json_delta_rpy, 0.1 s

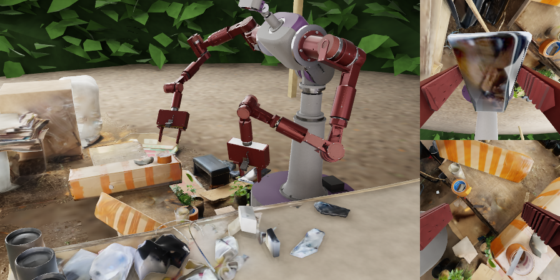R 520 -284 323, 34 44 -83, 77 -64 -2, 92. L 332 319 352, -20 -15 -97, 60 -80 0, 70. Camera 997 1680 1058, -32 -88 -34, -94 34 0

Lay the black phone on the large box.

{"right": {"position": {"x": -3.6, "y": 21.7, "z": 5.5}, "rotation": {"roll": 0.3, "pitch": -0.1, "yaw": 4.3}}, "left": {"position": {"x": 14.2, "y": -21.6, "z": -2.4}, "rotation": {"roll": 0.0, "pitch": 0.1, "yaw": 4.7}, "grip": 0.64}}
